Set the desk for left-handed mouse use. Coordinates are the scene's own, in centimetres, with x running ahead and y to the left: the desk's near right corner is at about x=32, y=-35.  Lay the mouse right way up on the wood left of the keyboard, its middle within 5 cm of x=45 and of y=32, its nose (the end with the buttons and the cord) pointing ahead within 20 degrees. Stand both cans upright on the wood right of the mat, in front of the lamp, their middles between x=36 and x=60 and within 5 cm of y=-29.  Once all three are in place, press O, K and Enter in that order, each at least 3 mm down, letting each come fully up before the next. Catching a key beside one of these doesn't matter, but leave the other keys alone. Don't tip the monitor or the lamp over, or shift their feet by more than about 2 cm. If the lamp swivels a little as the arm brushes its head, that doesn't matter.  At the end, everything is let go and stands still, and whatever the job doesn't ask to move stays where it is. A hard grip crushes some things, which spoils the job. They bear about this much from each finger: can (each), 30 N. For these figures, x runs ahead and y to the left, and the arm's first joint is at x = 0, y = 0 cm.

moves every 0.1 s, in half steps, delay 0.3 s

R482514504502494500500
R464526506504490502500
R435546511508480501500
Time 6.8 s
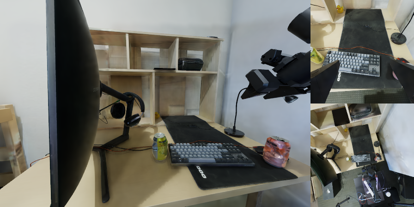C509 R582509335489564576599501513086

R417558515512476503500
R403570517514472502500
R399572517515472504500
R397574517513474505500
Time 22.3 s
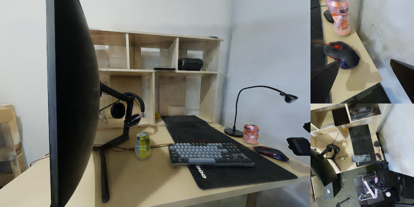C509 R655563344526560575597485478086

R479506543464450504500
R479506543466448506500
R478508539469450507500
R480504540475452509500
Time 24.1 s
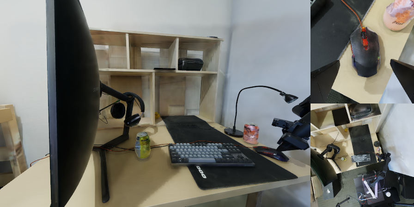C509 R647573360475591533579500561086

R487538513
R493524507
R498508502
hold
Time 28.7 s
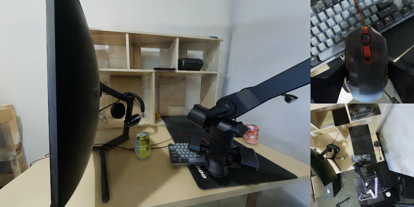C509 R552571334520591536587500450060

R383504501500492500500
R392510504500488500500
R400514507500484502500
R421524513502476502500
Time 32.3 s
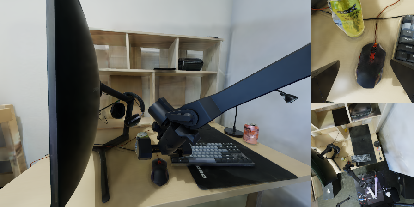C509 R500566339472580552595514529086

R490484537547472511500
R490486537547476509500
R493492531537484506500
R494494521528488503500
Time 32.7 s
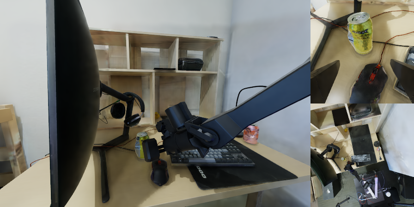C509 R498562346447556564581511557086

R495496509514494500500
hold
hold
hold
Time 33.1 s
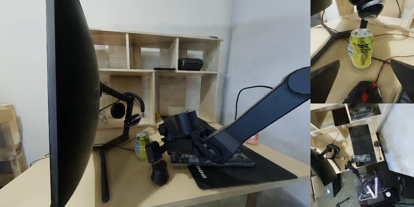C509 R497561351438539568574501567086

hold
R487506511502500502500
R476512523505498506500
R460518537509498507500
R447522546511498509500
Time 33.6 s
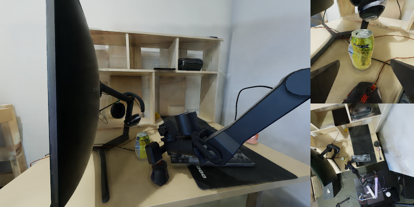C509 R496561352437537568573499568086

R447522548509500509500
R453518545507500507500
R464512538505500506500
R471508533504500504500
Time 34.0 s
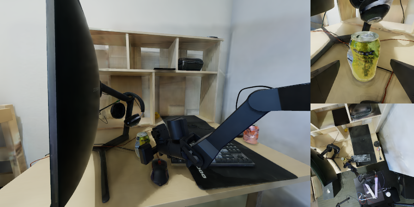C509 R488565359435530569573499569086

R484506518
R496502504
R502502500
hold
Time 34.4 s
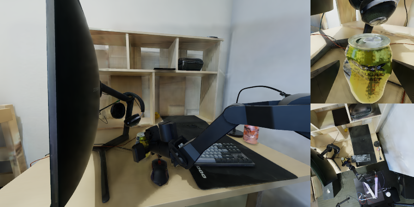C509 R481568366434526570573499569086

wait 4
R498500500500500500495
R500500500500500500495
R500502500500500500492
R500502500500500500492
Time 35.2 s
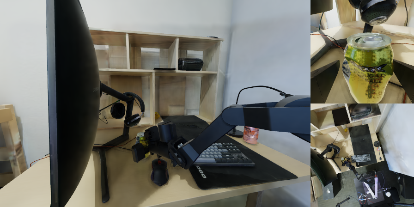C509 R480569366434526570573499569084

R500498500500500500495
R500500498500500500492
R500500500500500500492
R500500500500500500492
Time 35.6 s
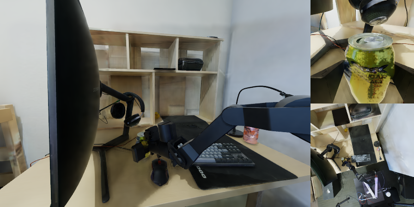C509 R480569366434526570573499569070

R500500500500500500492
R500500500500500500495
R500500500500500500492
R500500500500500500495
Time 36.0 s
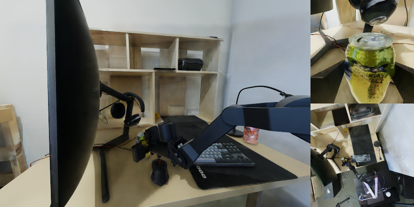C509 R480569366434526570573499569066

R500500500500500500495
R504478498500500500506
R506456495
R525428491500502500500
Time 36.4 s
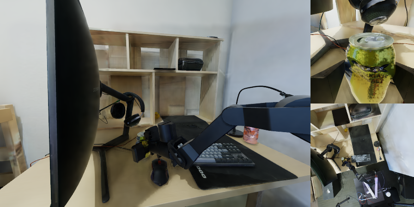C509 R480569366434526570573499569065

R547416489500504500500
R592448492500512500500
R626482496500518500500
R647508500500522500500
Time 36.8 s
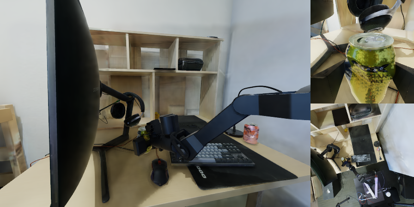C509 R484559365435526571573500568065

R647506500500524500500
R645502500500524500500
R645502500500524500500
R647502498500526500500
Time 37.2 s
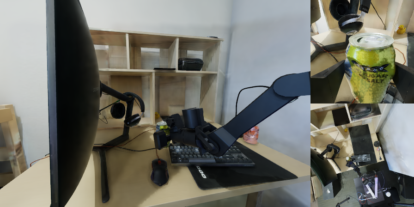C509 R508554365444526579581500558065

R645502498500528500500
R645500498500530500500
R645500500500530500500
R647502498500532500500
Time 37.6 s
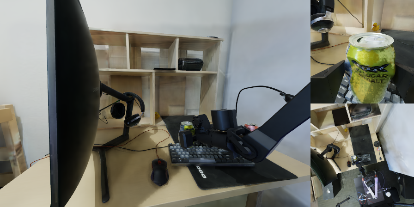C509 R538554365459526587590500543065

R647502498500534500500
R649502498500534500500
R647504498500534500500
R647508498500534500500
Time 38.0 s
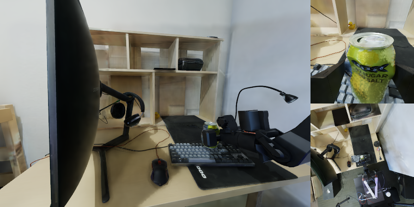C509 R567554365479526594597500522065

R645508498500534500500
R646510496500536500500
R644512496500534500500
R640512497500532500500
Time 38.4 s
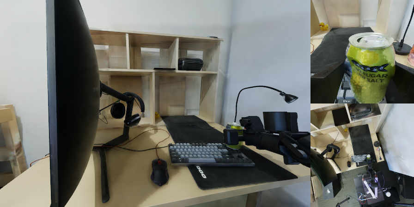C509 R596555365502526597600500498065

R638514497500532500500
R627518498500528500500
R619522499502526500500
R602526499502522500500
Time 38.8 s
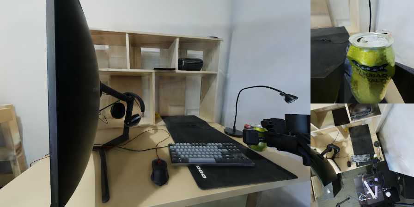C509 R621557364522526594597500477065

R592530498500520500500
R554534500500510500500
R524538499
R502524502
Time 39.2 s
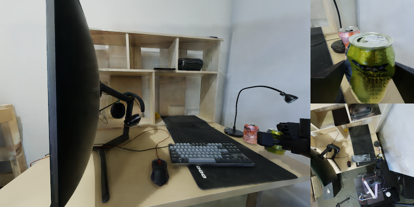C509 R647563364540525588591500459065

R500506502
hold
hold
R502498500500502500521
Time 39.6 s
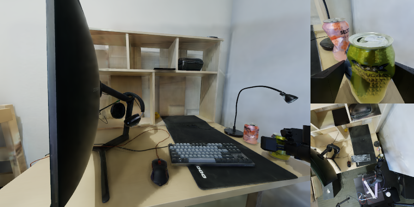C509 R652569364542525587590500456065

R502498500500502500521
R500498500500500500512
hold
R490494483
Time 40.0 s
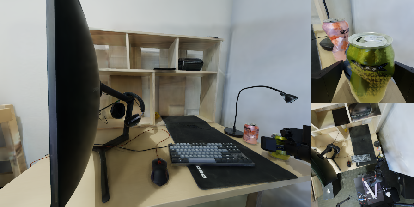C509 R652569364543526587590500456080

R482488464
R467482437
R455476422496500500500
R427478426487492506500
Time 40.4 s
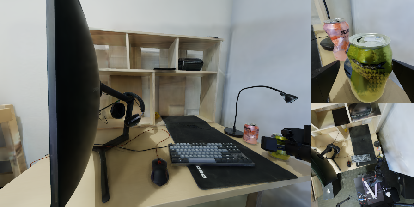C509 R651568362543525587590500456085

R407482438477486511500
R390486452467478514500
R381490461461474514500
R377492477457470513500
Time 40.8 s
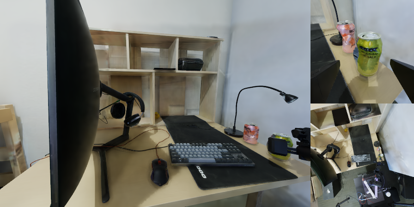C509 R643563349542528586590499457085

R374492492453468513500
R380492503451468509500
R386492507453470507500
R415494509466478504500
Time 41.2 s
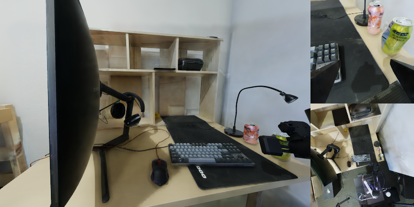C509 R616560342519557580597499477085

R440496507474484503500
R472500503488492501500
R492498501
hold
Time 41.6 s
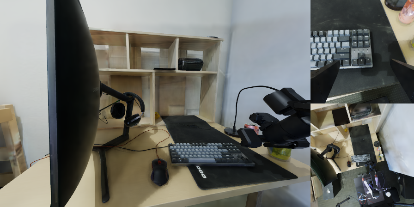C509 R596558343503577564600500496085

hold
hold
hold
R483508510492500501460
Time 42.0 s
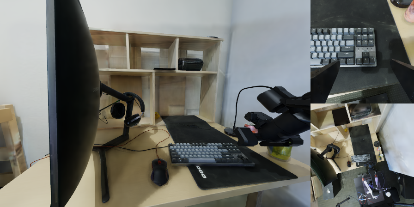C509 R594558343502579561600500498085

R468514522484498504460
R449520534476498505460
R440526541470498505460
R430528544468498504472
R434528543470498501484
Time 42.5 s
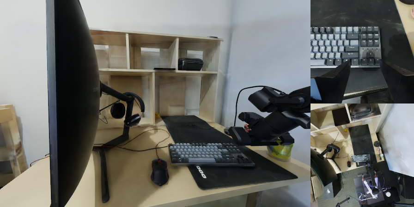C509 R590560346500583555600501499038

R436528541472500499500
R438530541472502499500
R450532536476502499500
R459534529480502498500
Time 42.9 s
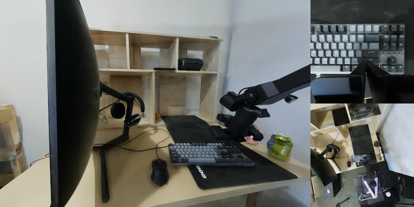C509 R577565354498593536600502500000

R468532522484502498500
R472528519488502497500
R483518510494500499500
R494506505
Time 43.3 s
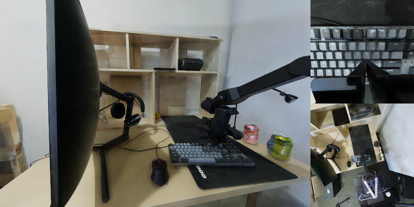C509 R567572361500598521600501498000

hold
hold
hold
hold
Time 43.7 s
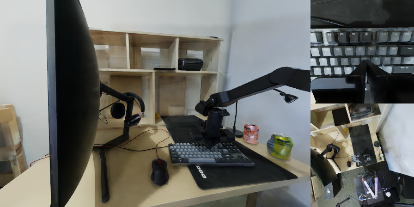C509 R564575363501599517600500498000

R500502500
R500506498
R500510498
R500508500
R502508500
R500510500
R500508500
